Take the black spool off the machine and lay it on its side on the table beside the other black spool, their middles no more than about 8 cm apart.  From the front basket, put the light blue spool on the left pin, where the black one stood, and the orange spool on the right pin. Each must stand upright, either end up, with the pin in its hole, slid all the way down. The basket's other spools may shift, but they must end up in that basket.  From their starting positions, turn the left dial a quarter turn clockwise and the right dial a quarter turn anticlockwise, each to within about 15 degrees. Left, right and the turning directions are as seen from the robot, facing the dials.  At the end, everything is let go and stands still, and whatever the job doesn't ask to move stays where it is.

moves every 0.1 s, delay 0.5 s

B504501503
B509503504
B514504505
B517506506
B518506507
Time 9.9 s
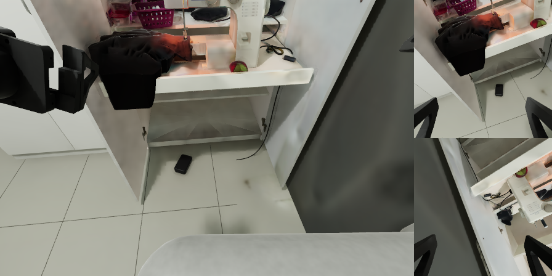C546 R576536321497564576413461530090e616564234 L450533321504537593596525486089e429531198

B518507507
B518507506
B518507506
B518507506
B518506506
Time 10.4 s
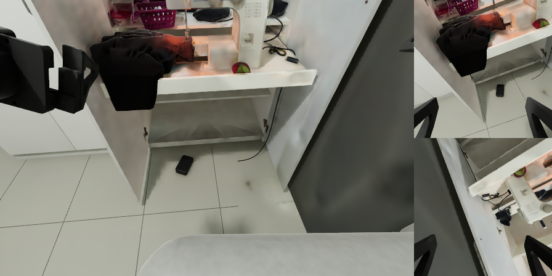C546 R576536319497564576413461530090e616564231 L450533320504537593596525485089e428531197

B518506507
B518506507
B517506506
B517507506
B517507506
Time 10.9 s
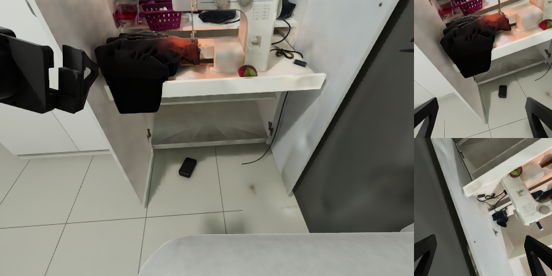C546 R578535316498564576413461530090e618563228 L453533317505537593596525485089e430530194

B518507506
B518506506
B518506506
B518506506
B518507507
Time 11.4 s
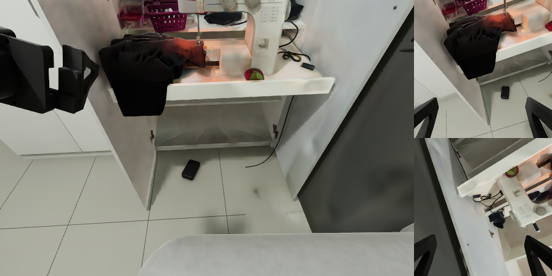C546 R576533318497564576413461530090e616561230 L451530319504537593596525486089e429528196

B518507507
B518507506
B518506506
B518506506
B518506506
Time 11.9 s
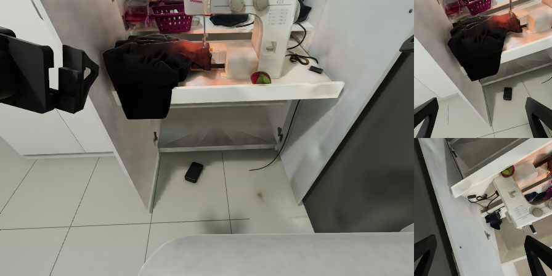C547 R576534316497564576413461530090e616562228 L451531317504537593596525485089e428528194

B518506506
B518507507
B518507507
B518507506
B513505504
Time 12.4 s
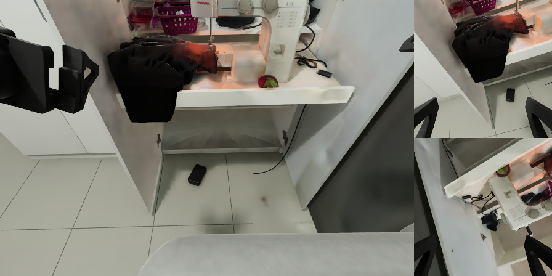C546 R574536315497564576413461529090e615564227 L449533314504537593596525486089e428531191

B508503502
hold
hold
hold
hold
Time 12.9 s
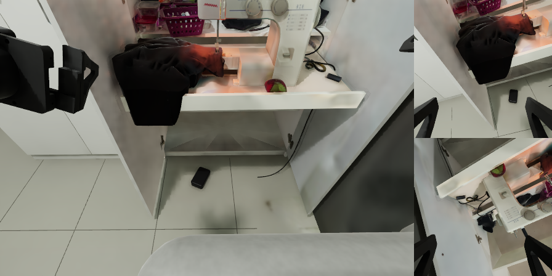C546 R579536321496564576413461529090e621565232 L454534319503537593596525487089e433531195

R500499501e500500500
R500498503500500504500e500501501
R500496506501500508500e500503502
R502493510502501513500e500504503
R503488513503502516500e500505504
R505486517504502519500e500506506
R507482520505502522500e500508508
R510480523506503525500e500509509
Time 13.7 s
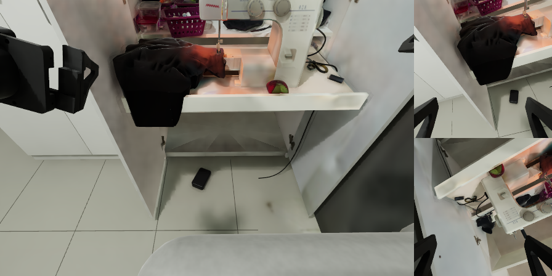C546 R574534316495565576415458531090e614562227 L449531317505537593596525485089e426528194

R512476525507504528500e500510510
R515475527507505530500e499511512
R520473530508505531500e499511515
R524473532508505532500e498512517
R527474534508507533500e498512519
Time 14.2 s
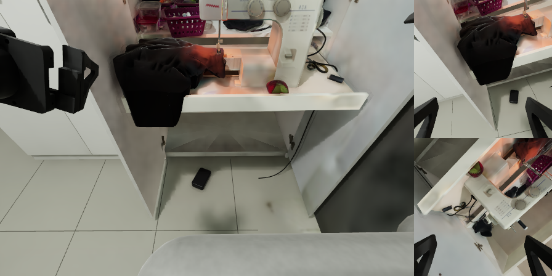C546 R576528325475556579436429530090e614565231 L449531317505537593596525485089e426528194

R528476536508508533500e497512520
R529480537508508533500e496512522
R530485539507508533500e495512524
R529491540506509532500e494511526
R524496541504510531500e493509528
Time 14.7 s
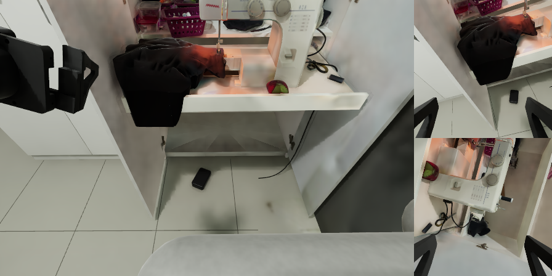C546 R585518342459527587487404524090e614571238 L449531317505537593596525485089e426528194

R518501542502510529500e492507530
R511506542501509526500e491505531
R503510542499509524500e489504532
R494513540497509521500e488502532
R485513537496509518500e487499532
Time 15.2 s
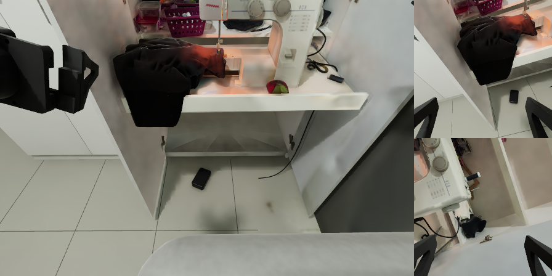C546 R598514363466496594546412513090e611576250 L449531317505537593596525485089e426528194

R478513533495508514500e487497531
R470514529494507511500e486496530
R465513524494507508500e485494529
R461511519494506505500e485493527
R460509514495505503500e485492525
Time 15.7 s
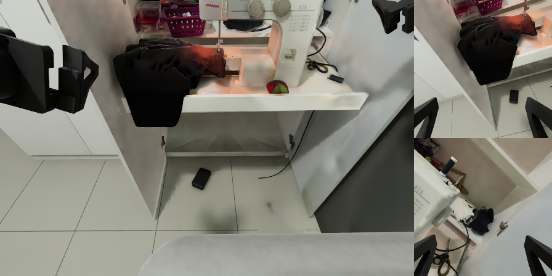C546 R597524385484491598579439508089e605578265 L449531317505537593596525485089e426528194

R460507510495505501500e485491523
R461506506495504498500e486490522
R463503502496504497500e487490519
R467501499497504496500e488491517
R471500498498503495500e489492514
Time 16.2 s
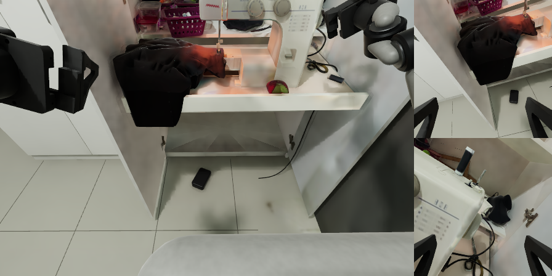C546 R577533397494502600587451506089e598576279 L449531317505537593596525485089e426528194

R477499497498502495500e491492511
R482499497499502496500e493493509
R488498498500502497500e495495507
R494500499e496497504
Re498498502
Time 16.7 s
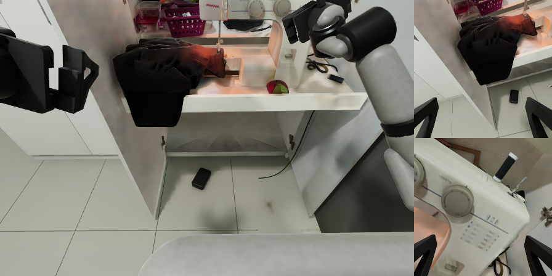C546 R557537397499510599584447506089e592572288 L449531317505537593596525485089e426528194

hold
hold
hold
hold
hold
